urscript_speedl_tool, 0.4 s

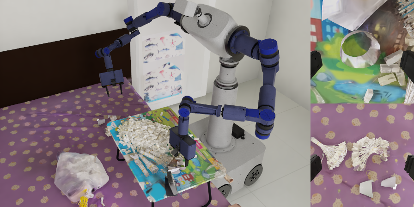R -266 1185 1850, 20 84 -50, -93 1 -36, 82. L 125 1125 1170, 0 100 0, -56 0 83, 74. Camera 1452, 0 56 83, 100 0 0

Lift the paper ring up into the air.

speedl(in_tool([0.000, 0.000, 0.000, 0.00, 0.00, 0.00]), a=5) # right
rq_move(1) # right
speedl(in_tool([0.000, 0.001, 0.007, 0.02, 0.00, -0.11]), a=5) # left
rq_move(76) # left
